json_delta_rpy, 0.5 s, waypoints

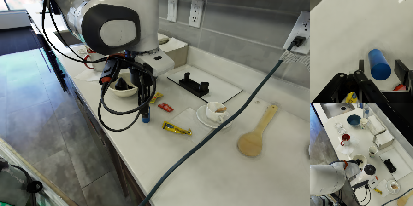R 388 -177 49, 0 0 -100, 86 51 -1, 48. Camera 80 -399 393, 66 40 -64, 51 -86 0

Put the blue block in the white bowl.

{"arm": {"position": {"x": 0.0, "y": 0.3, "z": 4.5}, "rotation": {"roll": 0.0, "pitch": 0.0, "yaw": -0.4}, "grip": 0.00}}
